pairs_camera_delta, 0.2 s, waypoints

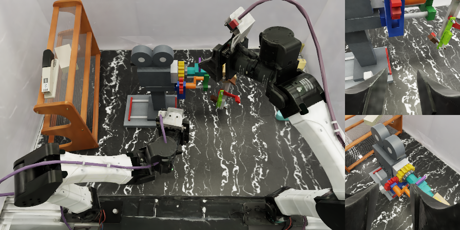R 95 -150 677, -72 -47 52, 68 -64 36, 46. L 18 12 838, 25 -80 55, 97 18 -18, 41. Camera 921, -4 -52 -85

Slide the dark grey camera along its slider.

R: position x=+0 y=+0 z=+0 rotation rx=+0.5 ry=+0.2 rz=+0.1 grip=+1 | L: position x=+20 y=-14 z=-57 rotation rx=+6.3 ry=+2.2 rz=+3.3 grip=-1
